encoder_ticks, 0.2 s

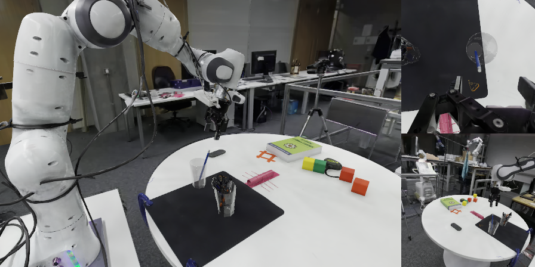R joints 7 17 5 -104 9 108 9, 551 157 244, -25 11 -96, 2 99 11, 81. Camera 131 -582 590, 42 83 -37, 89 -46 -2
2130,2247,2107,867,2148,3278,2145,81

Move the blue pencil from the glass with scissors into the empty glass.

2129,2236,2106,859,2144,3274,2155,80
